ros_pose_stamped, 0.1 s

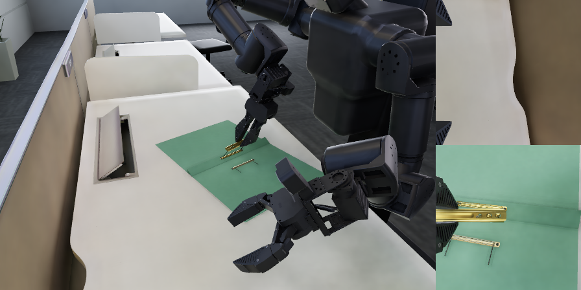R 282 -70 95, 25 -32 -91, -40 82 -40, 16. L 488 354 124, 80 -20 -56, -25 -97 -3, 108. Camera 639 757 609, -27 -82 -51, -95 31 0
right_pose: {position: {x: 0.2821, y: -0.0696, z: 0.0953}, orientation: {x: -0.230, y: 0.950, z: -0.192, w: 0.086}}
right_gripper: {position: 0.0161}
left_pose: {position: {x: 0.4878, y: 0.3538, z: 0.1235}, orientation: {x: 0.876, y: -0.120, z: 0.465, w: 0.048}}
left_gripper: {position: 0.1078}

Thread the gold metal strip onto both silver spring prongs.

right_pose: {position: {x: 0.2836, y: -0.0681, z: 0.0953}, orientation: {x: -0.230, y: 0.950, z: -0.191, w: 0.086}}
right_gripper: {position: 0.0096}
